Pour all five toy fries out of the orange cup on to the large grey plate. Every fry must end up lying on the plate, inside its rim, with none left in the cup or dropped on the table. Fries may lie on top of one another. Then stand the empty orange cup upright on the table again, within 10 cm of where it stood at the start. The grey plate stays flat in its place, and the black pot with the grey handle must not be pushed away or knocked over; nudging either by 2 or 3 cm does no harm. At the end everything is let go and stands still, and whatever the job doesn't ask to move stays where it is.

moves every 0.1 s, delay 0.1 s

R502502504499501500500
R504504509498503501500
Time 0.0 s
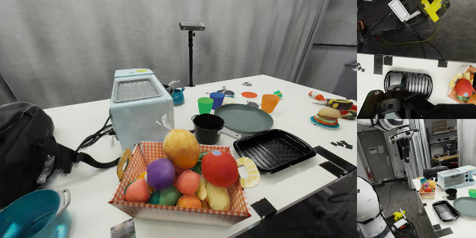C532 R581481285508599492410504456087e678416231

R510511522496507502500
R514516533494511504500
R520525549491517506500
R523531559488520507500
R526535566486522508500
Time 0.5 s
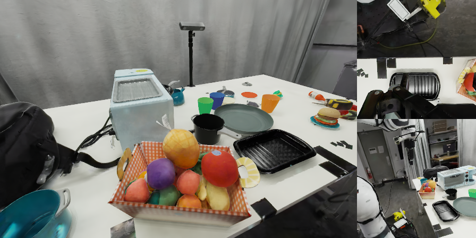C532 R587487298503599484405499470087e677415234

R526538569485523509500
R526538569485523510500
R525538570485524510500
R524538570485524509500
R523538571485524509500
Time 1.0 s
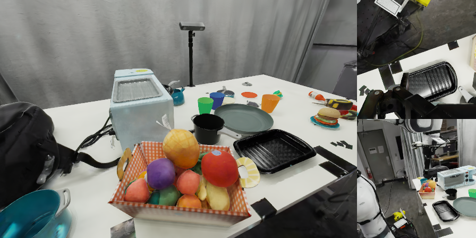C532 R600501324486594468401486503087e670412246

R522537573486524509500
R521536576486523509500
R521536578486523509500
R521537580486523509500
R521539581486524508500
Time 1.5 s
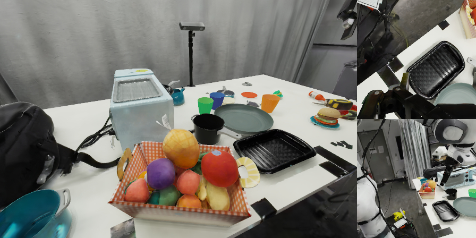C532 R610515349464585460410479538087e663414268

R522540581485523508500
R522541580485523508500
R522540579485522509500
R522541579485522509500
R523541579484522509500
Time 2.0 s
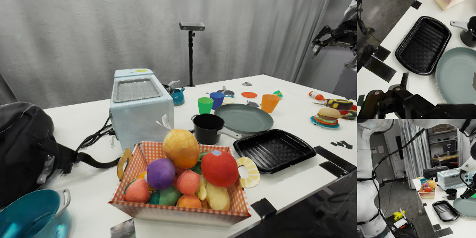C532 R619530374446575462427480565087e658423293

R522543579484523509500
R521544579484523509500
R520547577484523509500
R519549576484523509500
R514550570485521509500
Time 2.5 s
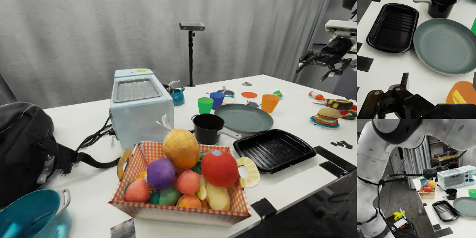C532 R629547400427562471454487588087e662443318

R510550565486520509500
R504545552488516508500
R499540541490513507500
R495528528493508505500
R493518519495505504500
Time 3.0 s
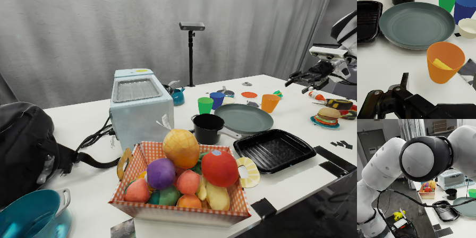C532 R633569419417552481477498597087e669468332

R494505513497503503500
R496497511498502502500
R498493509
R499492507
R499493506
